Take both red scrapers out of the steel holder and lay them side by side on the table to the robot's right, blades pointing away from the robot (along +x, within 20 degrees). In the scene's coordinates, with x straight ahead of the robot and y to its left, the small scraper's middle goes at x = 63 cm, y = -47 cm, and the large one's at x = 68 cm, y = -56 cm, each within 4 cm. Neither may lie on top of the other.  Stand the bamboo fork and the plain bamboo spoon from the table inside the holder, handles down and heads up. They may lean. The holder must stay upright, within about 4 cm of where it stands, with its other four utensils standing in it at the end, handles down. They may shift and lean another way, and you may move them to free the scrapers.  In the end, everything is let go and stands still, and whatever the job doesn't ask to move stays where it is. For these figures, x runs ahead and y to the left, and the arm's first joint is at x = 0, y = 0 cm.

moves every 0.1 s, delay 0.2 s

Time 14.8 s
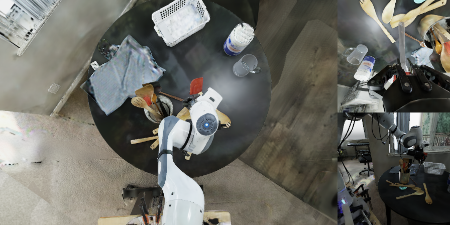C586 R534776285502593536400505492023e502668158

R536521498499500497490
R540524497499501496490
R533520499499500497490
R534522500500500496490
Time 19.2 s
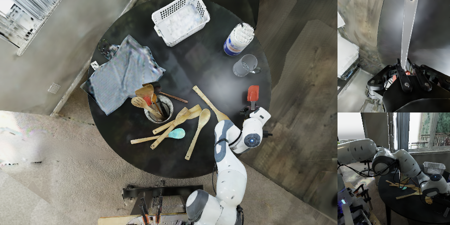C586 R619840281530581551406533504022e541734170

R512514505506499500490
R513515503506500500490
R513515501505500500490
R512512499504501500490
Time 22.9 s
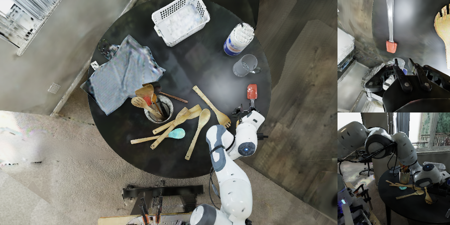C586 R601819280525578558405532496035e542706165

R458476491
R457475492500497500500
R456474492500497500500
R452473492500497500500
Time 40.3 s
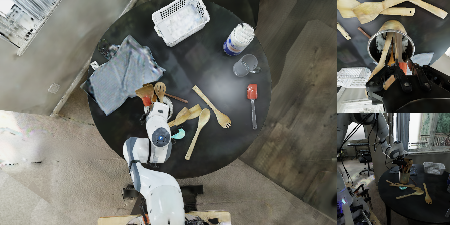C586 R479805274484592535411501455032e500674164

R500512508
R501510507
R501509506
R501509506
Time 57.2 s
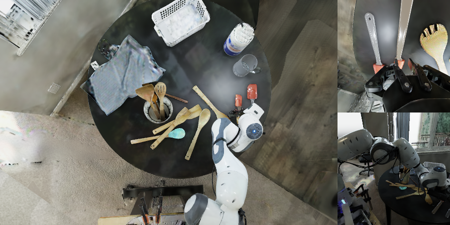C586 R598839275508594532401511493035e540718170

R463499501509476507500
R465501503510476506505
R467502506510476506505
R469503507509477507505
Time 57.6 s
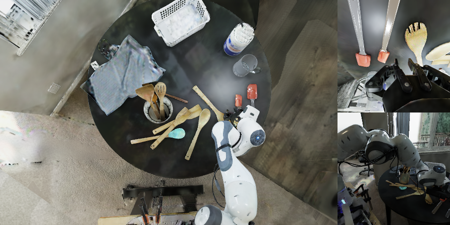C586 R584835275491591539405503470035e547711163

R475505508509479506500
R486507507507485504500
R492510507506488503500
R495512507505490502500
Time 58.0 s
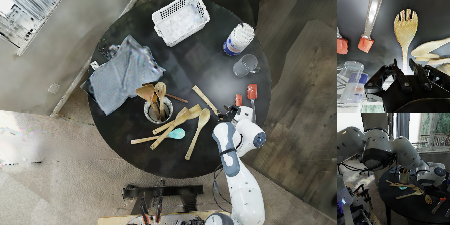C586 R571833276473586542415499447040e552713158

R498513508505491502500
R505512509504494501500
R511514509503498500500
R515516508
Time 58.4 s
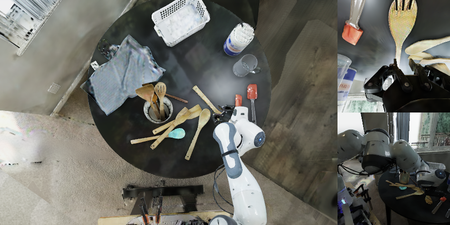C586 R564834276464583542423498436040e554715156

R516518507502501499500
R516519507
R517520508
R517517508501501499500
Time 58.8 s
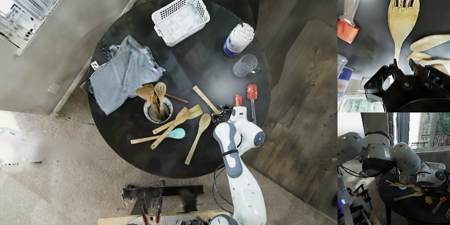C586 R563835276462582542425499434040e555718156

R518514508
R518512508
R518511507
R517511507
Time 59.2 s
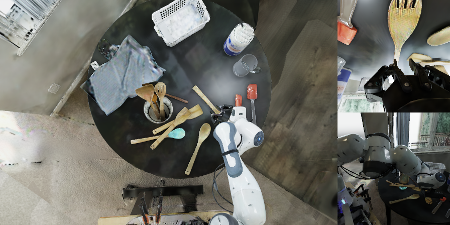C586 R563837276461582542425498433040e555720156

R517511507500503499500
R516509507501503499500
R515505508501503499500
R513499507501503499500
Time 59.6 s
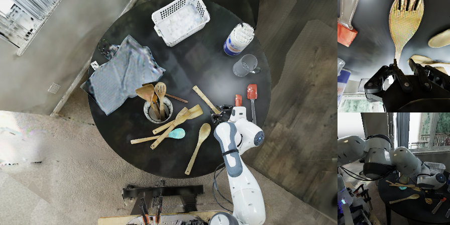C586 R564840276461582542426498433040e555722156

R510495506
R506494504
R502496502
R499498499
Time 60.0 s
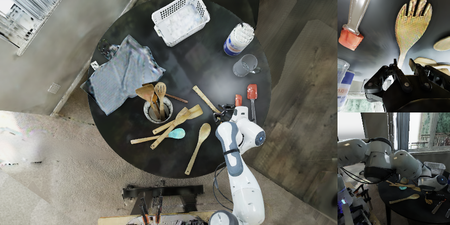C586 R567841278462582544424500435040e555725156

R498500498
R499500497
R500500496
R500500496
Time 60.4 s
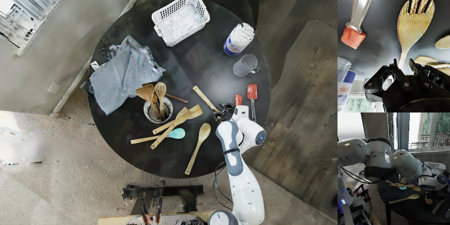C586 R567840279462582544424500435040e555725156

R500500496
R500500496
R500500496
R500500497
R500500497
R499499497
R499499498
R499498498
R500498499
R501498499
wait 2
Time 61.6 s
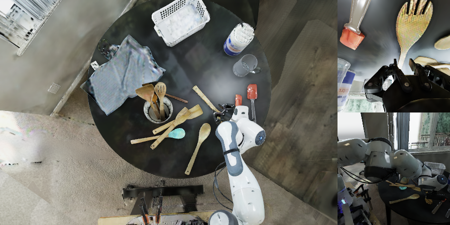C586 R567840278462582543424499435040e555725156

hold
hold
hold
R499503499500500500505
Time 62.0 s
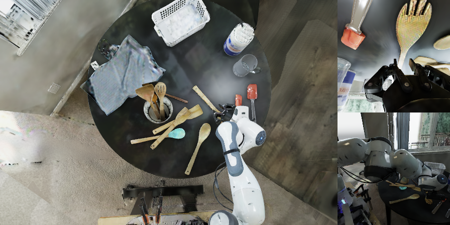C586 R567840278462582543424500435040e555724156

R498505498500501500505
R498508498
R498509498
R499507500
R500508501
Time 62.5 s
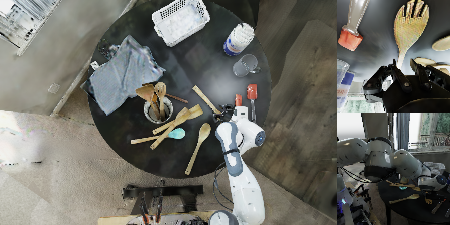C586 R567841277462582542424499435046e555724156

R500509502
R501511503
R501510504
R501510506502502499500
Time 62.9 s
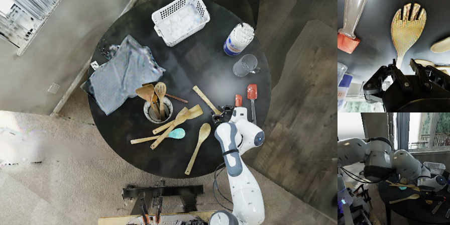C586 R566843275462583541425498434046e556724156

R501511507503502499500
R501512507503502499500
R500512508503502500500
R500512508503501500500
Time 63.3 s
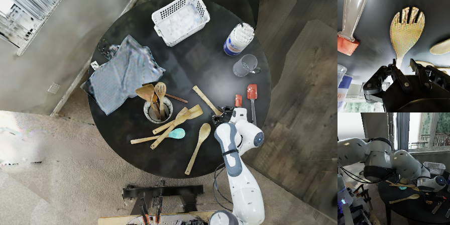C586 R566844275462583541424498435046e556725156

R501512509503501499500
R502512509503501499500
R503512510503501499500
R503514510503501499500
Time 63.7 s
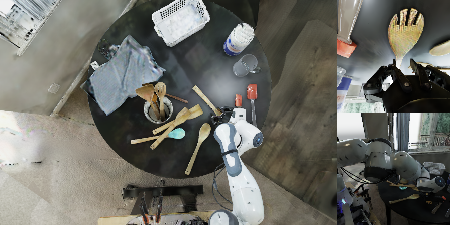C586 R566845274462583541424497435046e556725156

R503515511503501499500
R504517511503501499500
R504520511503501499500
R504522511503501499500
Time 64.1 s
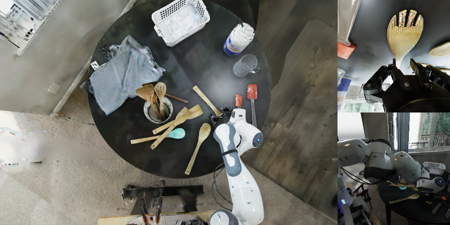C586 R565846274462583541424497435046e556726156

R500500500500500500500
hold
hold
hold
R500501500500500500460
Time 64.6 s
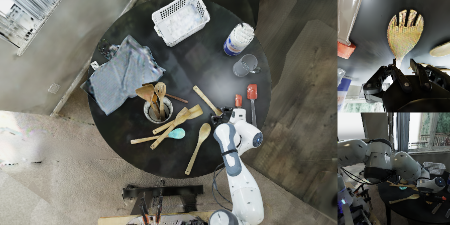C586 R565846274462583541424497435046e556726156

R500501500500500500460
R500501500500500500460
R499502500500500500467
R498502500500500500477
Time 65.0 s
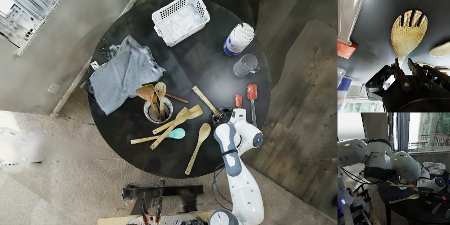C586 R566846274462583541424497435027e556726156

R498502500500500500488
R498502500
R499502500
R499502500
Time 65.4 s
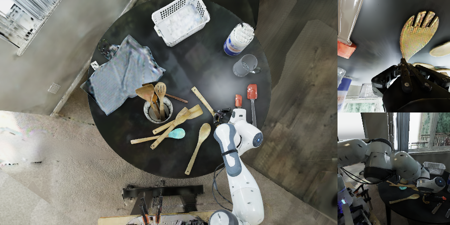C586 R566846274462583541424497435000e556726156

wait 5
R499494500
R499487500
R499472500
R501457501
R504447502
R503442501
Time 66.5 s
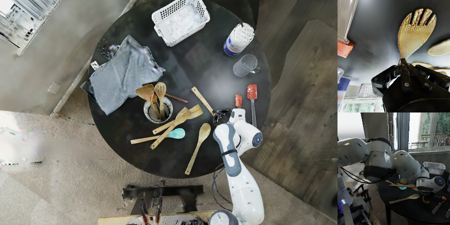C586 R565844273462583540424497435000e556724156

R501454500
R499469498
R499481498
R498488500
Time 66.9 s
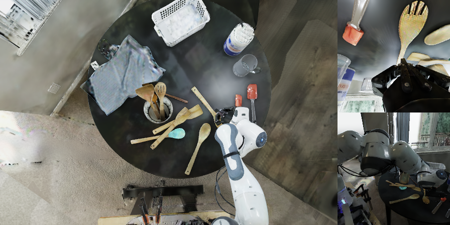C586 R566833274463584541424498435000e556715154

R499489502
R500488504
R501488504
R501491503
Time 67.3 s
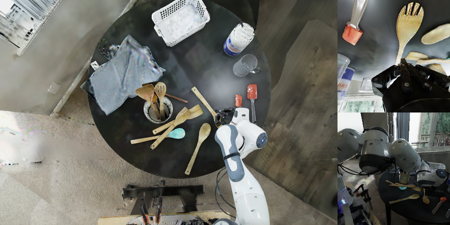C586 R565832273463584540424498435000e556713153

R500494501
R500498501
hold
hold
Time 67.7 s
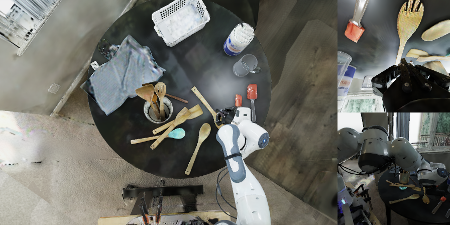C586 R566829274462583541424497435000e556712153

hold
hold
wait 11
R498512501501502500540
R497523501501503500540
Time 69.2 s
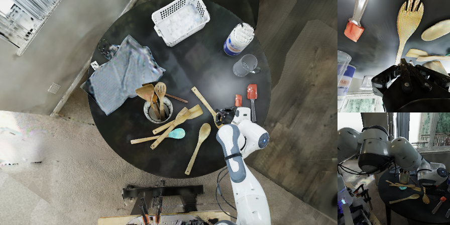C586 R565828274462583541424497435000e556712153

R495534502502505499540
R495538503503505499540
R496532504503505499538
R497526505502504498528
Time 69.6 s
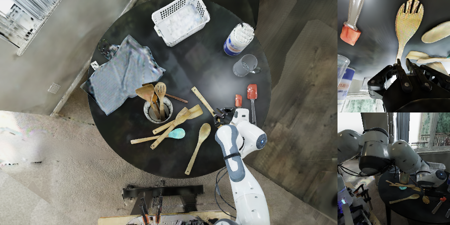C586 R564834273462582542423497437026e556715153

R500521505502503498519
R501514506502503498509
R502513506502502498500
R503512506
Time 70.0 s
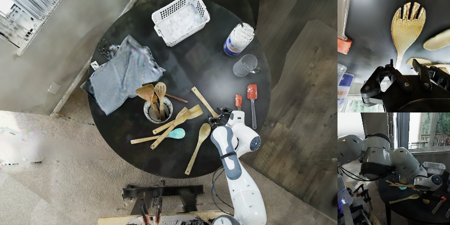C586 R562842273463582544421497439059e557720154

R503513506
R504510507
R505511507
R505511508
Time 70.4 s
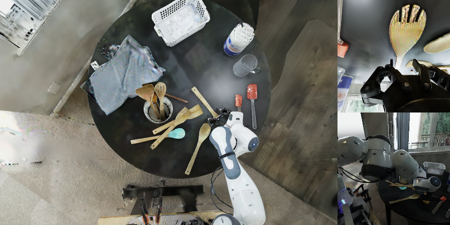C586 R562845272463582545421498439059e557722154

R505512508
R505511508
R505509508
R505506508
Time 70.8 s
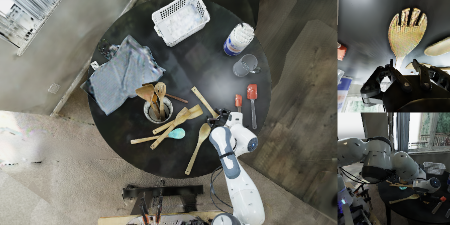C586 R561847272463582545421498439059e557724154

R505505508
R505504508
R504503507
R502503505
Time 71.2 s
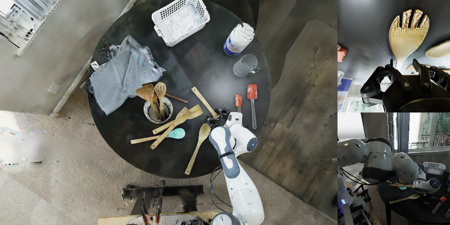C586 R562848272464581545420498439059e557725154

R502502502
hold
hold
hold
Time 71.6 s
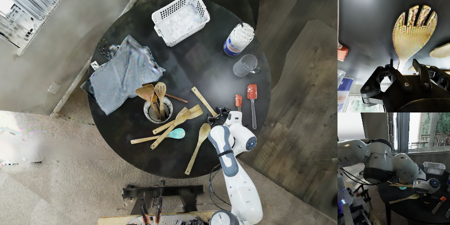C586 R562849274465582546420500440059e556726155

hold
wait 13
R498499499
R498499499499500500460
R498499499499500500460
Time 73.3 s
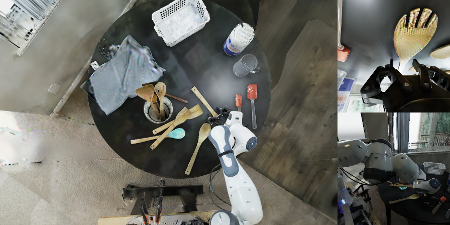C586 R563849274466582546420500440059e556726155

R498499499499500500460
R499501498499500500460
R499502498499500500463
R500502497499500500474
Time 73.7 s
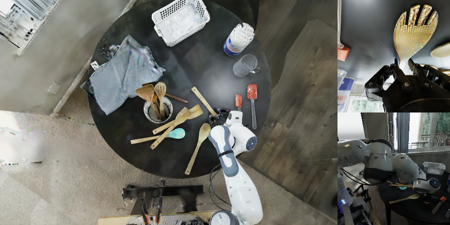C586 R563848274465582546420500440031e556726155

R500502497499500500476
R500502497499500500476
R500502497499500500476
R500502497
R500502497
R500502497
R500502498
R500494498
R500485498
R500472498
R500459500
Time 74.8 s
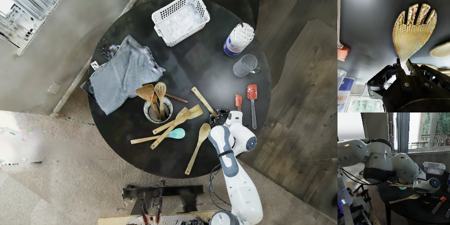C586 R563848274465582546420499441023e556726155

R499451502
R498449502
R496454502
R495460503
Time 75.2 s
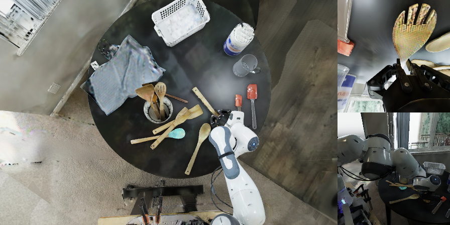C586 R564842273467583545419500441023e556719154

R494471504
R494479505502500502490
R494484506503500502490
R495485508503500502490
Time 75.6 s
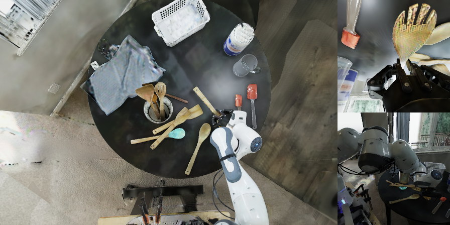C586 R564834272467584544420500440023e556713153

R496485509503500502490
R497485510504500502490
R497486509503500502490
R498490506
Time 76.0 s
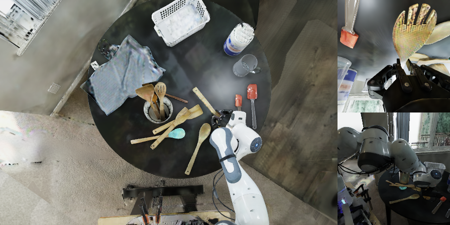C586 R563833272467583544420499440023e556712152

R499495502
hold
hold
hold
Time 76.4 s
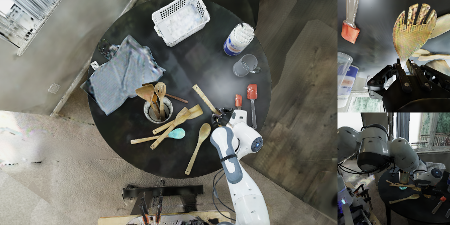C586 R562830274466582546419499441023e556711152

hold
hold
hold
hold
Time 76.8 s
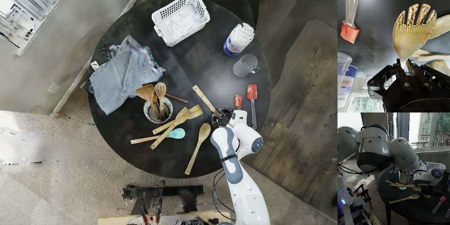C586 R562830273465582546420499440023e556711152

R497495501497503501490
R493490500494505502490
R486481499489509503490
R482474498485513503490
R479469497480515502490
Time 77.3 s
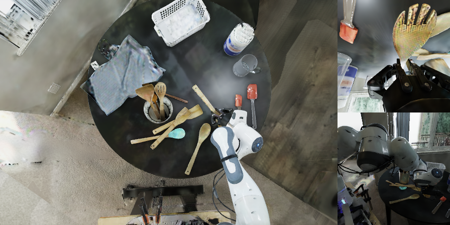C586 R561829273464582545419496442023e555709152

R478465495478517502490
R478463494477518502490
R479463493477519502490
R479464491477519502490
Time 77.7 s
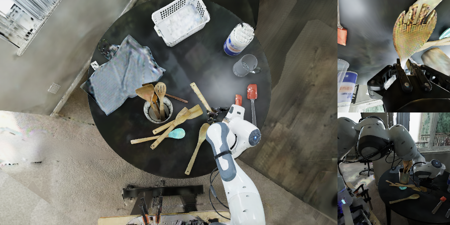C586 R554820274464586535413482454023e548700156

R480465491477520502490
R480466493477520502490
R480466495478520502490
R480466499478519503490
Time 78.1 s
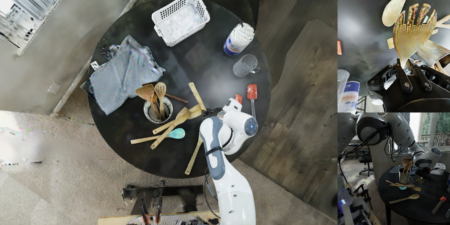C586 R546809271465591521408470475023e538689159

R480467501479519503490
R480468502479519503490
R480468503479519503490
R480469504478520503490
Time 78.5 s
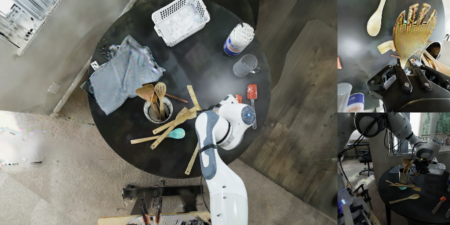C586 R537797269462592507407462499023e531684161

R481469505478520503490
R481470505478519502490
R481471506479519502490
R480472507479519502490
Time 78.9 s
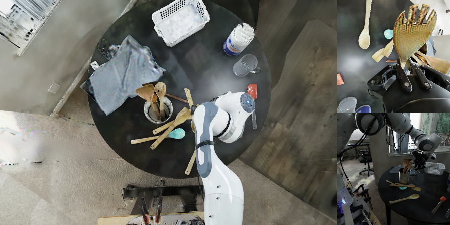C586 R529786267457590494412459523023e526683163

R480474509479520503490
R480477510478520503490
R481479510478520503490
R481480511478520503490
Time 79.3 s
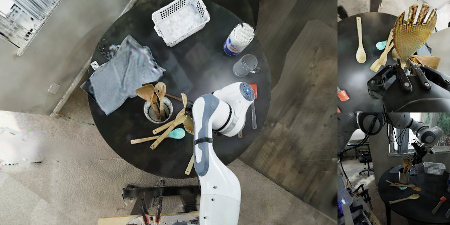C586 R521773265451585483419462546023e523684165

R481480511478520503490
R479481511478520502490
R477482511478520502490
R471488511479519502490
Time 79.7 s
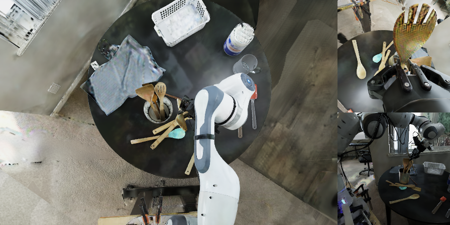C586 R513762265442577475431470566023e522689169

R465494511480517501490
R467501510483515500490
R464506510484513500490
R461508509485513500490
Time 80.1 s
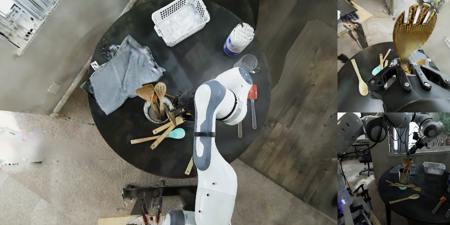C586 R503754265434569470444481581023e521692172

R458510507485512500490
R469512506488510500490
R470522505490510499490
R470531506490510499490
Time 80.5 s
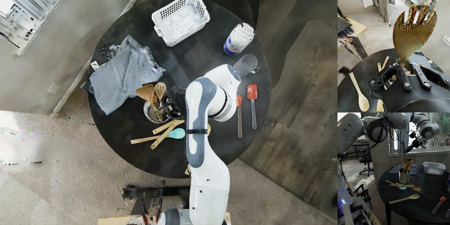C586 R490751266429563468452490587023e518693173

R477530506492509498490
R482539504493507498490
R488547505495506497490
R494541505496506497490
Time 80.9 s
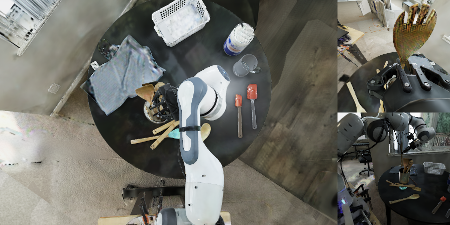C586 R481756266426559467456495590023e516693174

R496547506497505497490
R497552506498504497490
R499545506499504497490
R499550506499503497490
